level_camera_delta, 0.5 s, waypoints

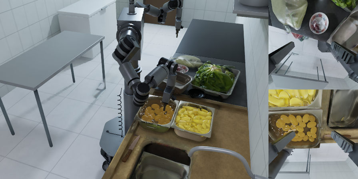R 211 974 1236, -9 100 2, -37 -2 -93, 78. L 402 831 2134, 0 100 0, -9 0 -100, 78. Base. Camera 1222, 0 56 83, 100 0 0

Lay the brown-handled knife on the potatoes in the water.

R425576430498566516500 L500500500 B500500500
